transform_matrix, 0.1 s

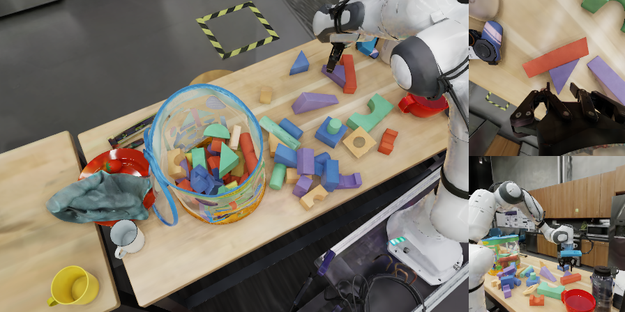R 572 -196 51, -1 1 -100, -49 87 1, 54. Camera 83 585 1030, 36 -26 -89, -59 -81 0
matrix: -0.874 -0.487 -0.006 0.572 -0.487 0.874 0.007 -0.196 0.001 0.009 -1.000 0.051; gripper: 0.054

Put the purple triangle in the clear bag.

matrix: -0.874 -0.487 -0.003 0.571 -0.487 0.874 -0.002 -0.198 0.003 0.000 -1.000 0.037
